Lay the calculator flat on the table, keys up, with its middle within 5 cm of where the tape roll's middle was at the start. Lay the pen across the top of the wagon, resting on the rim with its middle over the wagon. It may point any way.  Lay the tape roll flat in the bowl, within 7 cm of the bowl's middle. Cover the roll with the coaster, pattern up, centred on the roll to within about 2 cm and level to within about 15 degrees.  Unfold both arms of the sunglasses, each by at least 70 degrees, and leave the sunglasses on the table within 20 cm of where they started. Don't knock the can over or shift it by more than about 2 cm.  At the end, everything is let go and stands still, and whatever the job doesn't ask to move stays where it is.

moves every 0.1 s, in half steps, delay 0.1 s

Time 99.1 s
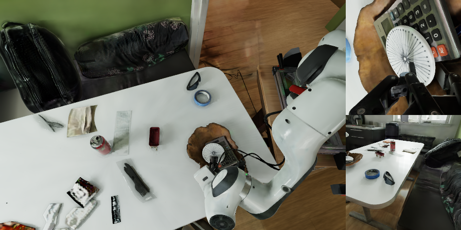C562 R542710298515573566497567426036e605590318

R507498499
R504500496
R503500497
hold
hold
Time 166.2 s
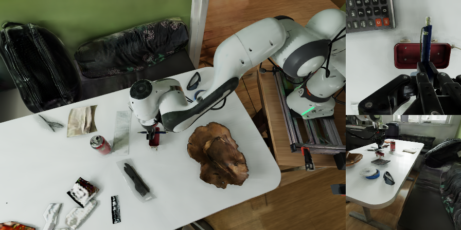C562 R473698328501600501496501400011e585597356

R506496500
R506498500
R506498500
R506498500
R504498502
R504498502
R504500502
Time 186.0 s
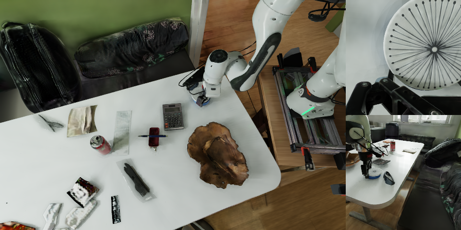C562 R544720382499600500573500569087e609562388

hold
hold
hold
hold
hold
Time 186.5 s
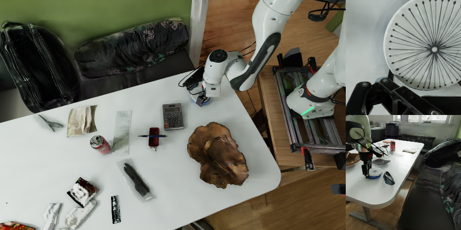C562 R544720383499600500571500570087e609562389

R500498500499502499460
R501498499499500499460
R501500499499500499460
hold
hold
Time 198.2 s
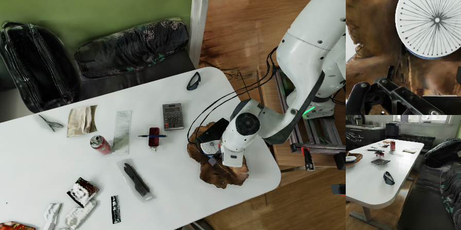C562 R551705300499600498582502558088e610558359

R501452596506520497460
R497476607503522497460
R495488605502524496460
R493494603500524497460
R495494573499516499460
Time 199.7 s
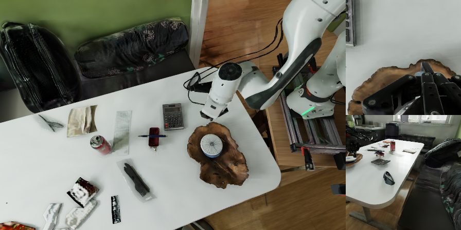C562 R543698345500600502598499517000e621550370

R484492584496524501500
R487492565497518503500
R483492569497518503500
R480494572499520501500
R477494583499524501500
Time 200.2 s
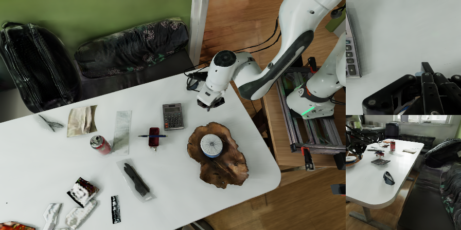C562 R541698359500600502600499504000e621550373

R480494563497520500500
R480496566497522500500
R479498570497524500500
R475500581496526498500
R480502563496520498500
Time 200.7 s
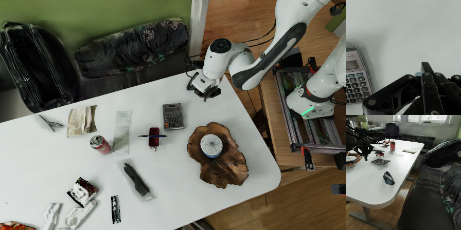C562 R538696373499600502600501490000e622550376

R479506565496522498500
R479508567496524496500
R476508579496528496500
R479508562496522496500
R477508566494524497500
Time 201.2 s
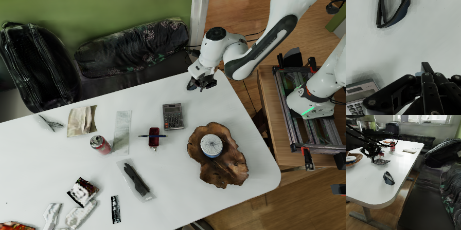C562 R535696387499600503597502476000e621551380

R477508569494526497500
R477508574496528496500
R480508563496522496500
R480510555496520496500
R482510545494518497500
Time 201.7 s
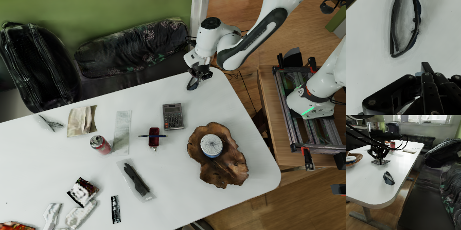C562 R532696401499600503593502463000e619553384

R485510539494516497500
R486508535494514497500
R488508531496514496500
R488508525496512496500
R490508521496510496500
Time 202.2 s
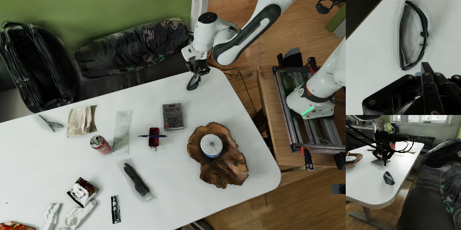C562 R530696408499600502590502456000e618555387

R491508520494510497500
R491508520494508497500
R492508521494508497500
R494508514496506496500
R496508507496506496500
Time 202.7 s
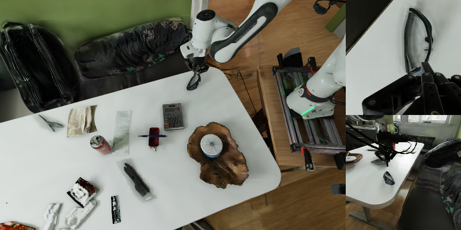C562 R529696412499600502588502452000e617556388

R497508503494504497500
R497508500494504497500
R497508500
R499506501
R497506503
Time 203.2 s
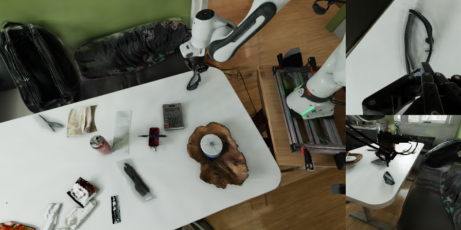C562 R529696412500600501587501451000e616556389

R497504503
hold
hold
hold
hold
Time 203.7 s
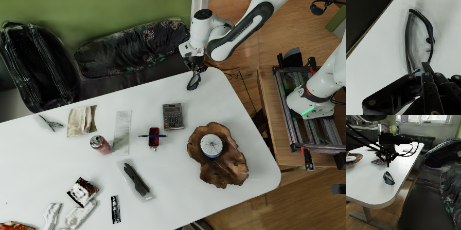C562 R528697412501600500586500449000e615557389

hold
hold
hold
R507526510
R511554520
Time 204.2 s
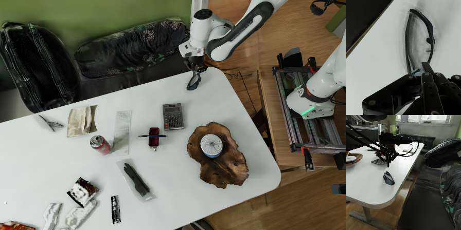C562 R528697412501600500587499450000e615557390

R511556520
R505566517
R498570513
R491570508504498504500
R488570508504496504500
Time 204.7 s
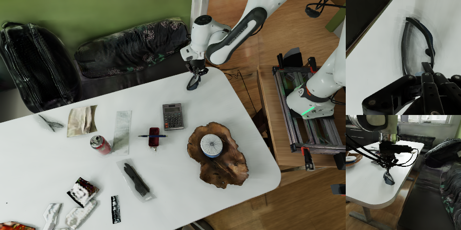C562 R531707414502600498586497449000e612561393

R487560507507496504500
R487550507507498504500
R494534500507498504500
R502520496506498503500
R514510486506500503500
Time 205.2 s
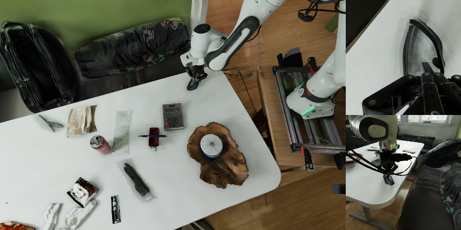C562 R531716414502600498587497450000e607566395

R525506477507500504500
R536504468507500504500
R545500463507500504500
R549492462507502502500
R555490459507502502500
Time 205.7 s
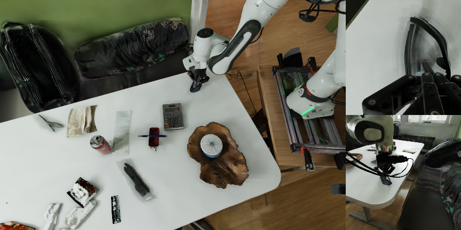C562 R535719410501600498587498451000e607566394

R555490459507502502500
R549490464506502503500
R545490471506502503500
R534490481506504503500
R530490482506504503500
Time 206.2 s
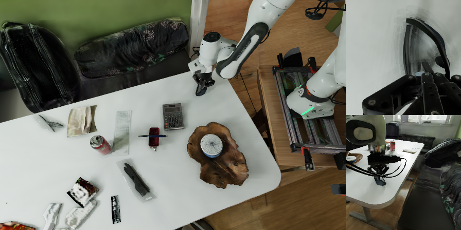C562 R541719405502600498588497452000e609563391

R524490482506504503500
R523490481506502503500
R523490481506502503500
R525490479507502504500
R523490484507504504500
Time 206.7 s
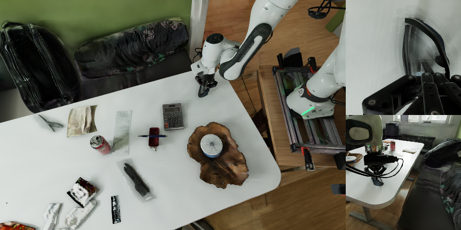C562 R544719402502600498588497452000e610562390

R519490488507504504500
R514490492506502503500
R511490495506502503500
R510490496506502503500
R510490496506502503500
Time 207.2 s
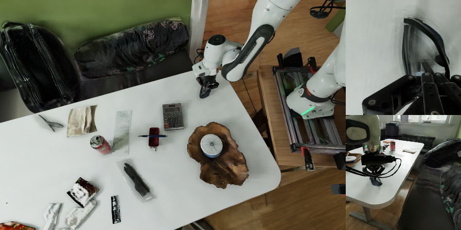C562 R546719401502600498587498452000e611561389

R509490497504502504500
R506492497
R503494500
hold
hold
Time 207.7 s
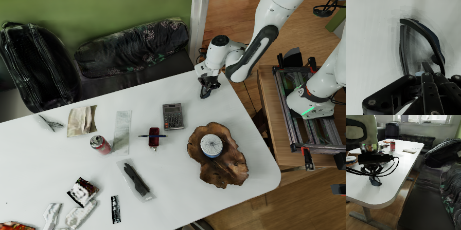C562 R547717400500600501587500451000e612559388

hold
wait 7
R497504503500490500500
R496504504500478500500
R494506508499468499500
R494506511499464499500
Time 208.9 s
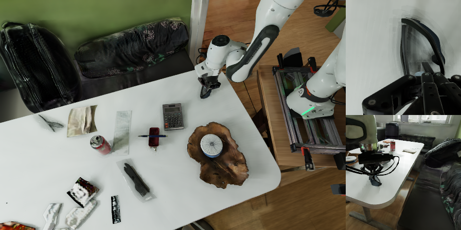C562 R547717400500600501589501455000e612559388

R494506508499472499514
R496508507497482497511
R496508501496490498509
R497508500496492498500
R497508500497494497500
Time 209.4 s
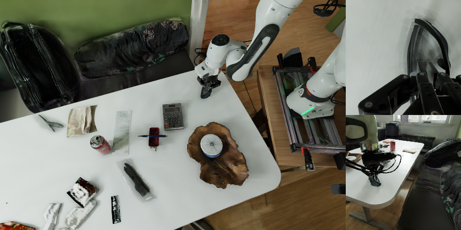C562 R547717402499600502594501465011e612559389

R497508500497494497500
R497506500
R500504500
hold
hold
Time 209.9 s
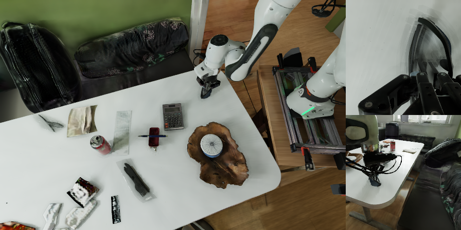C562 R546718402500600501595500468011e612560390

R496500501500500500514
R490500501500500500514
R484502504500500500526
R480504505500500500516
R479508507500502500528
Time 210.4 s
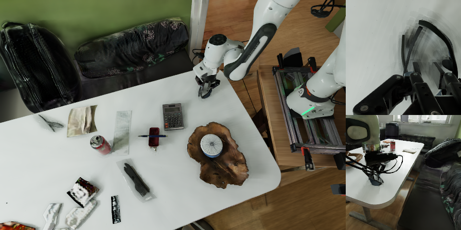C562 R545718402500600501595500468029e611561391

R479510507500502500520
R484508504500502500512
R484508504500500500515
R484508504500500500513
R487508504500500500511
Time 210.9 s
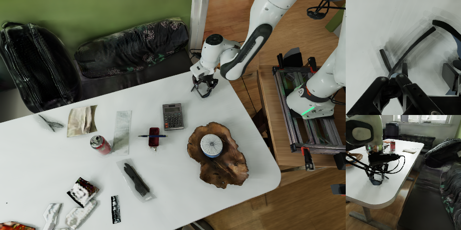C562 R542719403500600501595500468060e610563392

R487508504500500500513
R486510502500500500512
R489508503500500500510
R493506501
R497504500
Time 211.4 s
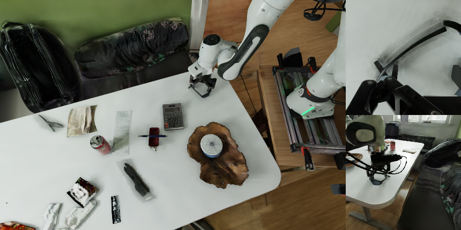C562 R539720404500600500595500468078e608564393

hold
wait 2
R497496497501498499500
R493488498501494499500
R490484498500496500484
R487482501500496500484
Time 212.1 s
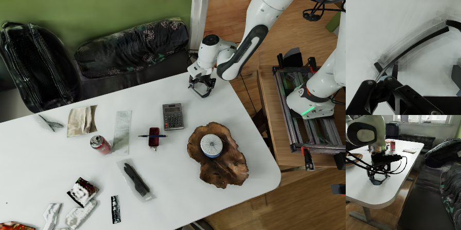C562 R539720404500600500595500469077e608565393

R486484502500514500460
R483486505500532500460
R480488505500548500460
R479490504500556500460
R483494502500590500460
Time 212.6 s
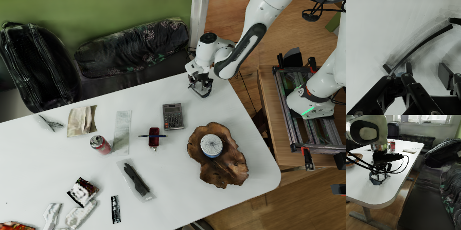C562 R536718405500600500591500458039e608565392

R489496500501622499466
R496498498501644499476
R497498497501652499486
R497496497503654500500
R497494500503656500500
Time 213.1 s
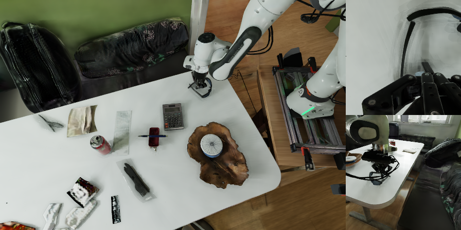C562 R534719405501600499536499407000e605565386

R483494505501622501500
R469496511501588501500
R460496516501552501500
R459498517501530501500
R468502516500518500514
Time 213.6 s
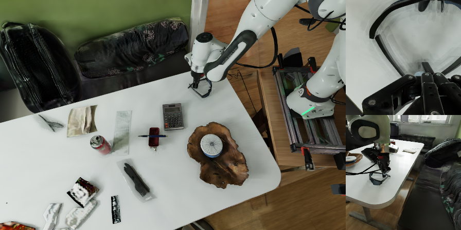C562 R530718406501600500477500403000e603566381

R480504516500512500510
R486504511501510499523
R487504507500510500514
R487504504500510500528
R486504502500508500518
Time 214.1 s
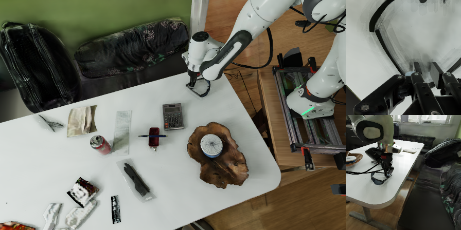C562 R527718408501600500474500403024e601568381

R484506501500508500529
R484508501500508500523
R483510500500508500527
R484512498500508500517
R484512498500508500524
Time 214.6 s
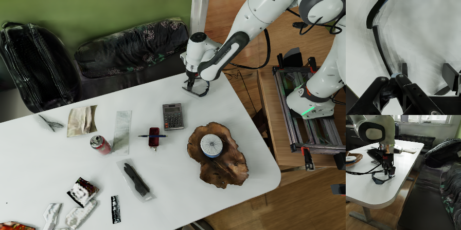C562 R524720409500600500474500403059e599570381

R486516500500508500518
R487512498500508500518
R489506500500508500509
R490504498500508500508
R492502500500508500500
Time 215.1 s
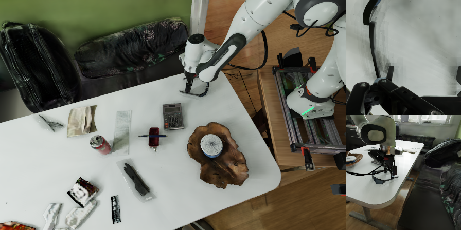C562 R523722409500600500474500403089e598572382

R493494498500508500500
R496484498500508500500
R496454498500508500489
R499426499500508500489
R507390496500508500491
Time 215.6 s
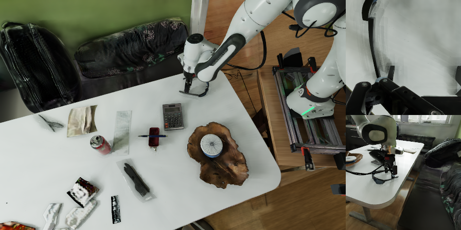C562 R521721409500600500474500403082e599571381

R516364496501508499500
R533342491501508499500
R548328487501508499500
R561324486501506499500
R557370487501506499500
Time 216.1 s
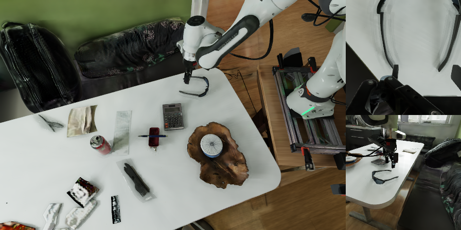C562 R520698409500600499473500404078e608561379

R558372489501506499500
R548418490501506499500
R538450491501506499500
R530476494503506500500
R524492496503506500500
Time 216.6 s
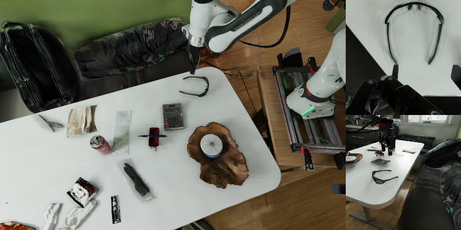C562 R525680408500600499473499404078e621550376

R520496498503506500500
R516494499503506500500
R511492497503506500500
R507490499
R504492499
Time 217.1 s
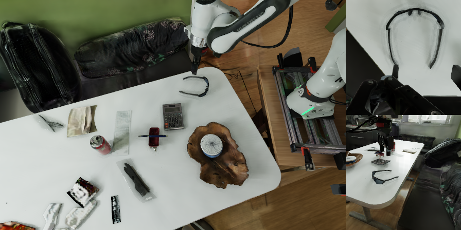C562 R528680407502600500471500404078e622549375

hold
hold
R496504501
R496504501
R496504501
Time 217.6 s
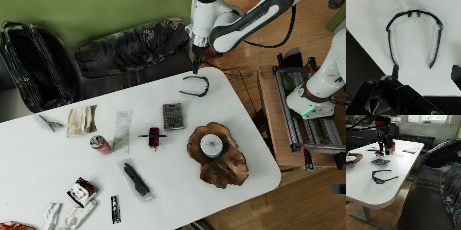C562 R529678407501600500470500405078e623549375

R496504501
R496504501
R496504501
R496504501
R496504501
R496504501
R496504501
R496502501
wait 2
R497498500
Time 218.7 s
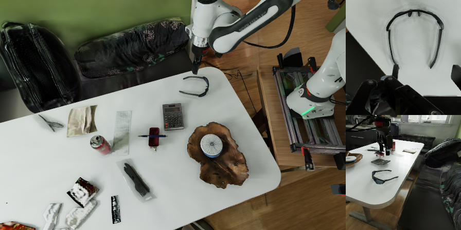C562 R529679407501600500470501405078e623549375

hold
hold
hold
hold
hold
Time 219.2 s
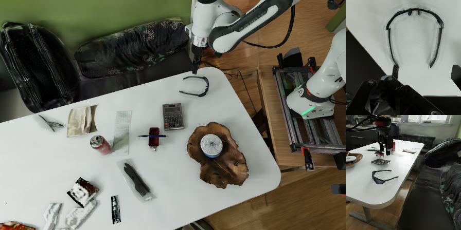C562 R528679407501600500470501405078e623549375

done
